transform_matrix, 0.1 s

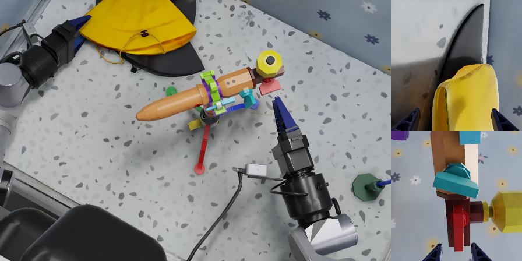R 485 -126 311, 65 76 0, 1 -2 100, 27. L 508 406 42, 92 -9 -39, 39 -3 92, 63. Camera 191 -101 1317, 16 9 -98, 48 -87 0
right matrix: -0.758 0.013 0.652 0.485 0.652 -0.015 0.758 -0.126 0.020 1.000 0.003 0.311; gripper: 0.027
left matrix: 0.092 0.387 0.918 0.508 0.996 -0.033 -0.086 0.406 -0.003 0.922 -0.388 0.042; gripper: 0.063

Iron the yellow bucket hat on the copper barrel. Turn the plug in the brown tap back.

right matrix: -0.759 0.013 0.651 0.485 0.651 -0.016 0.759 -0.126 0.020 1.000 0.004 0.311; gripper: 0.026
left matrix: 0.092 0.387 0.917 0.508 0.996 -0.032 -0.086 0.406 -0.004 0.922 -0.388 0.042; gripper: 0.062
